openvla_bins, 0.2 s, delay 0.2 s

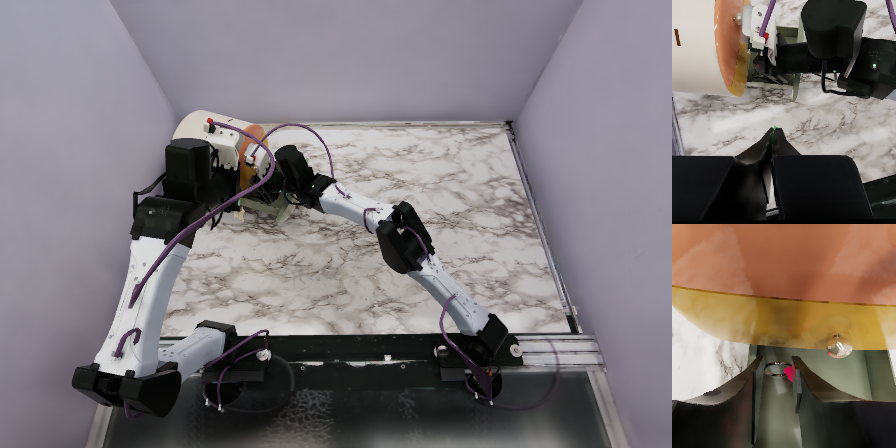R -230 -102 1034, -89 -10 44, 30 -85 42, 30. L -209 -72 778, 19 -39 90, 97 21 -12, 2. Camera 954, 0 -50 -87

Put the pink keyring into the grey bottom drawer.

128 128 128 128 128 128 48 128 128 128 128 128 128 0
